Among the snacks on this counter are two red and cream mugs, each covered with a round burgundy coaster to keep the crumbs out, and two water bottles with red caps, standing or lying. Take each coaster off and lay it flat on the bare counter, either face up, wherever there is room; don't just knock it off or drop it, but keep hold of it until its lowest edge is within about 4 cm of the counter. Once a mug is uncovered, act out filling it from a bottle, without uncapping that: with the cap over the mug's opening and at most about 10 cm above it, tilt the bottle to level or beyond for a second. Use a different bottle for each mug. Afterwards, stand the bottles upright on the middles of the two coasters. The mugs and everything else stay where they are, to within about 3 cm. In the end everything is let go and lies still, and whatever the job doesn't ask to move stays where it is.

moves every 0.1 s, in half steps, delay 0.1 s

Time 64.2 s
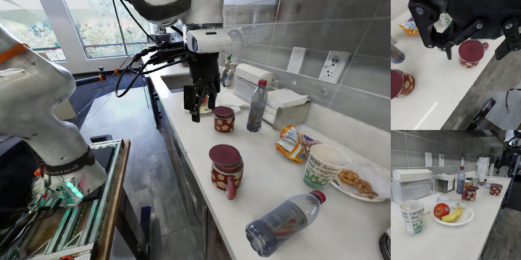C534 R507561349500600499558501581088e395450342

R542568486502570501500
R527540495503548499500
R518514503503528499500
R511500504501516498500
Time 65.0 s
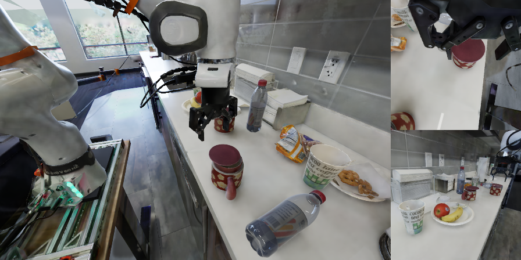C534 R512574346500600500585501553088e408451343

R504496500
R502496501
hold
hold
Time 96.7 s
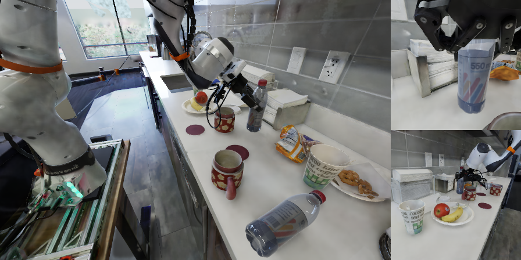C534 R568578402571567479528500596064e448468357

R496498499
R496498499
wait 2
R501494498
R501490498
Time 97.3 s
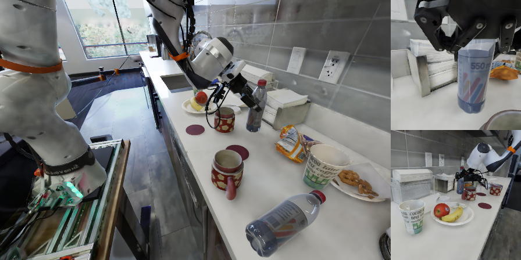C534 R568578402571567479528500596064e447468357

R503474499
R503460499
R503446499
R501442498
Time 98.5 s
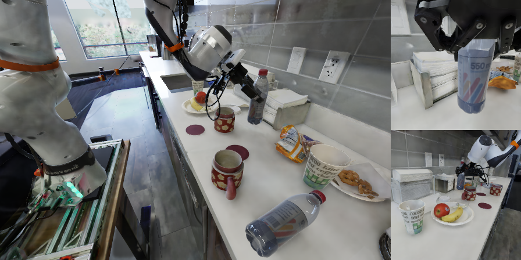C534 R568568403572566479529499596064e442464356

R504496495
R505496498
R504496500
R504498501
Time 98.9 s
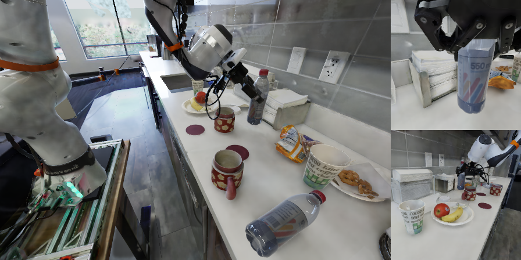C534 R567568402571567479529500596064e442464355

R503500503
R503500503
R504500501
R504500501
R504500501
R506500500497498501490
R508500501492496503490
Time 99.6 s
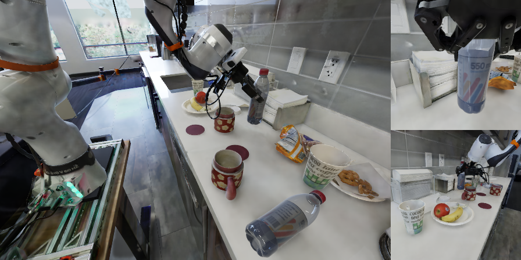C534 R568567402571567479528500596064e442464355

R520494503478484513490
R531488503464472521490
R539478493446458529490
R541472483433448536490
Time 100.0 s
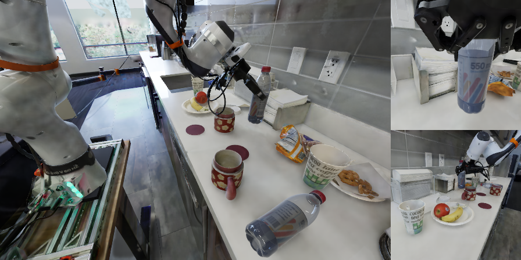C534 R569565402568569478518513597064e442464355

R517480468422438543490
R490486458414432546490
R462500453408428551490
R442506450405428552490
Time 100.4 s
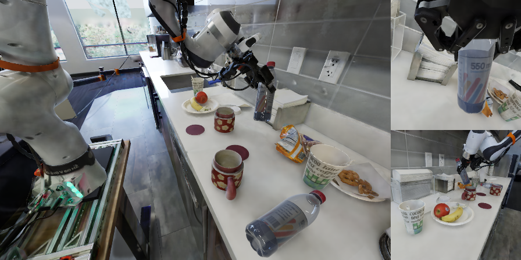C534 R571560397562573470482550585064e443464355

R427508451405426554490
R416510451403426553490
R410512451403426553490
R407514452401424552490
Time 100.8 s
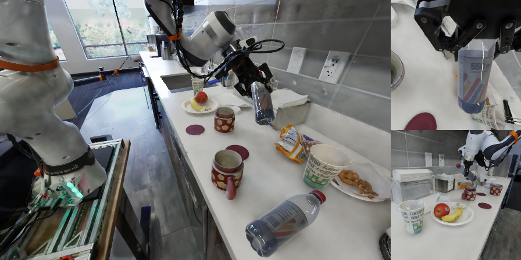C534 R563563392555572458440569540064e441463355

R411514458402424548490
R414514461403424547490
R428514470415434538490
R442510478428444531490
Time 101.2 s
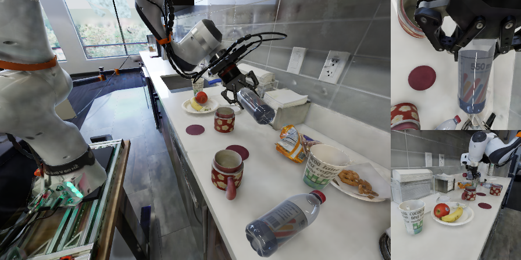C534 R551567387554565447418553481064e438461356

R463502486451460518490
R478494490467474509490
R488486491480486501490
R495482492486492497490
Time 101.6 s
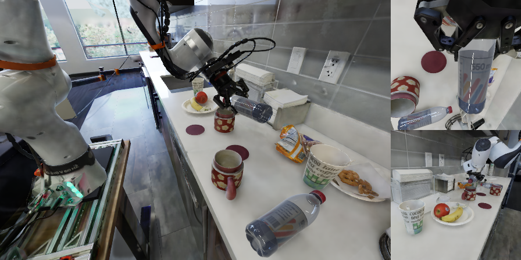C534 R545571386557560444418534454064e436461357

R498480493491494495490
R498480495492496493490
R498482495495496492490
R498482495495496492490
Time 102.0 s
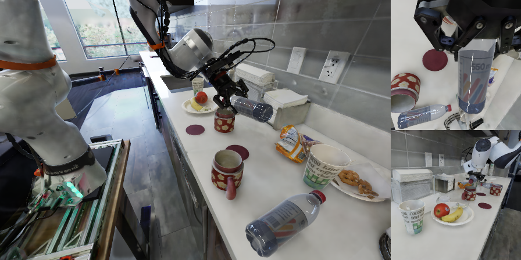C534 R545570385557559443419532452064e436461357

R497486497497498492490
R497490497498500495490
R497496497
hold
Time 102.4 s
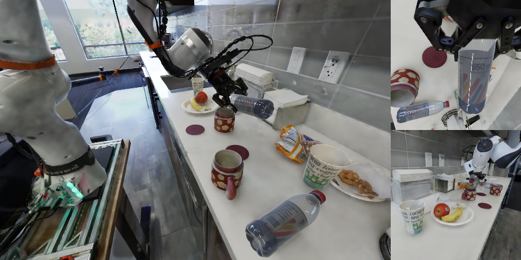C534 R545568385559556443420532449064e435460357

R501502498
R503504499
R504502501
R503502503
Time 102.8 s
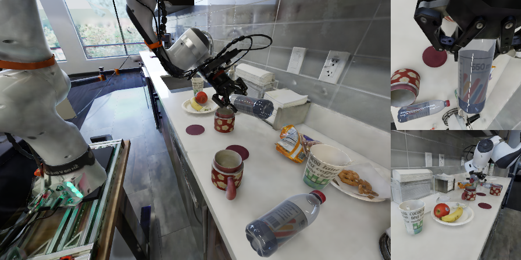C534 R544568384560556442420534450064e434460357

R503502503
R503502503
R503502503
R503502503
R503500503503504497490
R503498503507506492490
R502484501520524476490
R501472496530540460490
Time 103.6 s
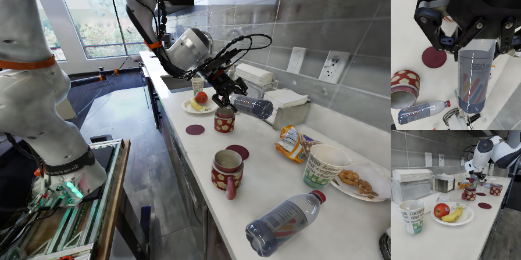C534 R544568385560556442420537453064e434460357

R500456489544558442490
R498444482554572431490
R492448471561580425490
R487454461566584422490
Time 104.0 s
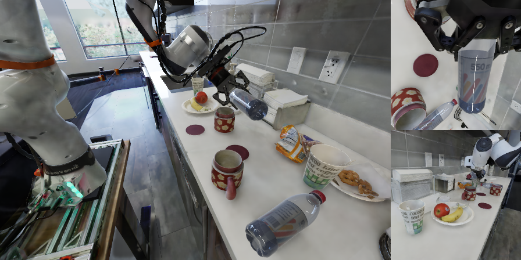C534 R545563383559551438427567486064e433459358

R482474451566584422490
R481490443566586422490
R480508441566586422490
R477520442566586422490
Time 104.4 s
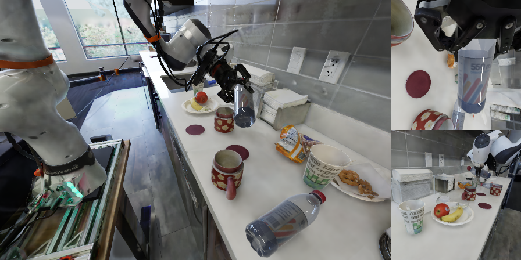C534 R544558376553550432466586537064e431458357

R476528446566586422490
R473534447566586422490
R474542450566586422490
R475548452568584423490
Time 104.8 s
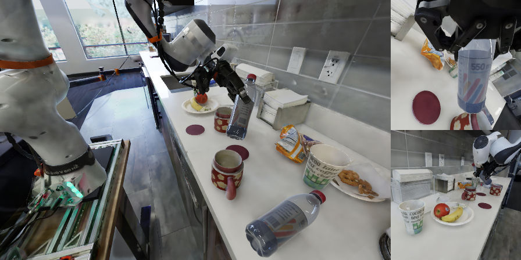C534 R542561368545553428525570567064e432459356

R477554459570582424490
R478558462570582424490
R479562471561570435490
R482564480550560448490
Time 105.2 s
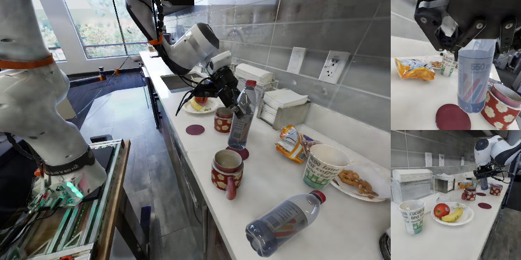C534 R541567362539559430574525562064e433459355

R483560489533538470490
R486556497520522486490
R491548501513510499490
R495538502508504501490
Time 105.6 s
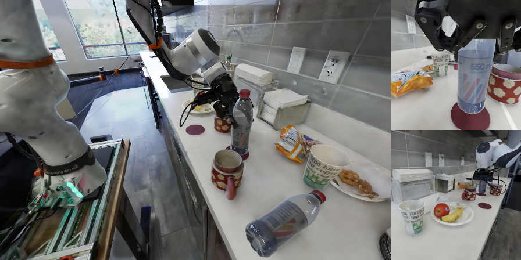C534 R539573360538563432587501549064e434459354

R497528501507502505490
R498522499505502504490
R498518499505500504490
R498518499505500504490
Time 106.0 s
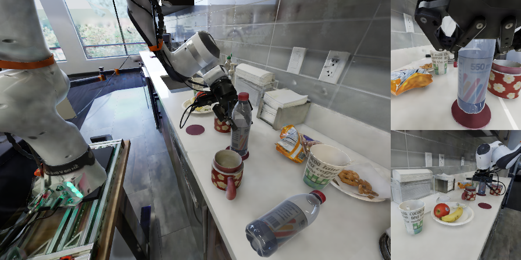C534 R539575360537563432588499548064e435459355

R498518499505500504490
R498516499
R498512499
R497508501
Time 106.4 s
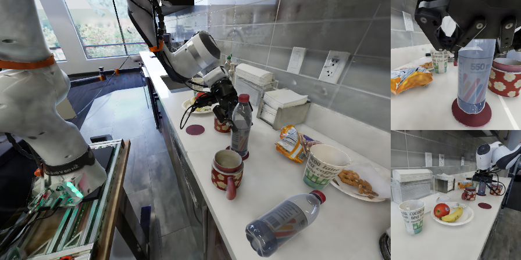C534 R539576360537564433588499548064e435460354

R497508503
R497508503
R497508503
R497508503
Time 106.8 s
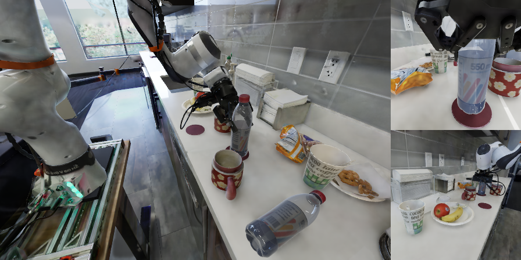C534 R539576359537564433588499547064e435460354

R496508505
R496508505
R496508505
R496508505
R496508505
R496508505501500503525
R496508505501500503525
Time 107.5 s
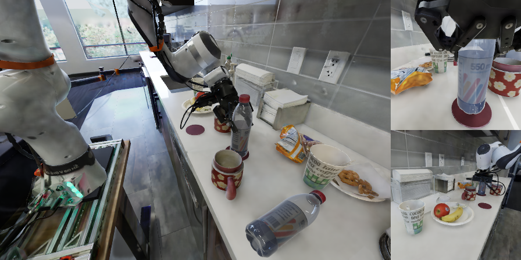C534 R539577359536565433588499547064e435460354

R496508505499500502525
R500500500497498501517
R506488496496500499508
R509480493
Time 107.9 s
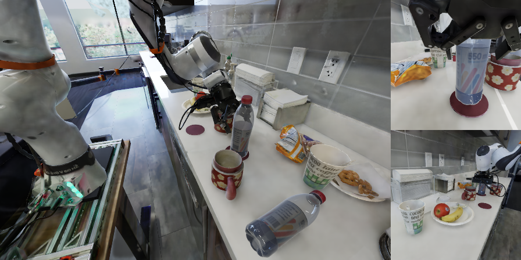C534 R538580361535567434588501547089e436460355

R509478493
R507480492
R505482493
R503484493
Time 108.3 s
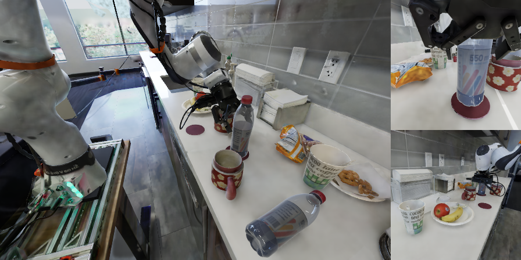C534 R539579361535566434588500547088e436460354

R500490494
R500494496
R497494501
R495494507
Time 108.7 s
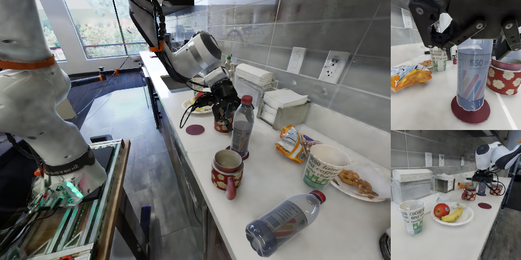C534 R539577360535566433588500547088e436460354

R487478523
R476462540501500498500
R467422552508510497500
R462388556514522497500
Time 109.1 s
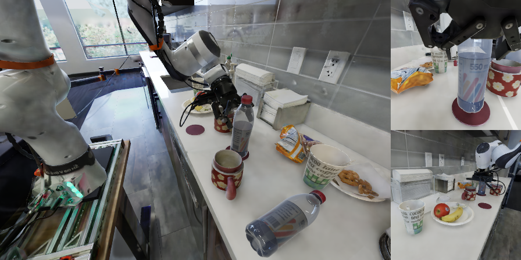C534 R538574362536565433588500547088e433459354

R473358522526540495500
R487344489533552491500
R505368436540560490500
R519400394545564489500
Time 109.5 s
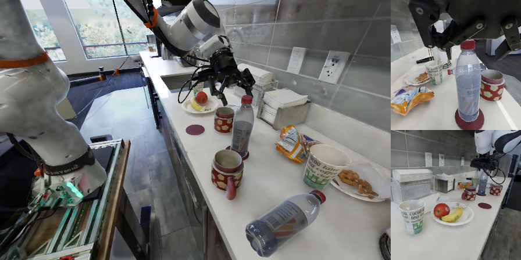C534 R535553364526571434596491528088e425455353

R530456359547568490500
R536498345547570490500
R541540349547572488500
R547568360548572486500
